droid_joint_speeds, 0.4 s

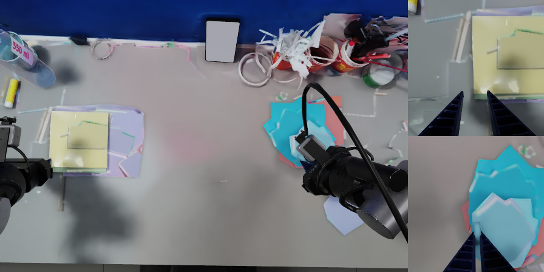R joints -21 -74 43 -117 -58 51 -92, 306 -258 58, 25 28 -93, 75 -66 1, 8. L joints 10 38 8 -119 36 81 79, 290 376 60, 34 1 -94, 3 -100 0, 37. Camera 286 13 852, 9 -3 -100, 2 -100 3

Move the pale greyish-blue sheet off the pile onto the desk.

[0.28, -0.10, 0.08, -0.39, 0.31, -0.16, -0.02, 1.00, 0.00, 0.00, 0.00, 0.00, 0.00, 0.00, 0.00, 0.65]
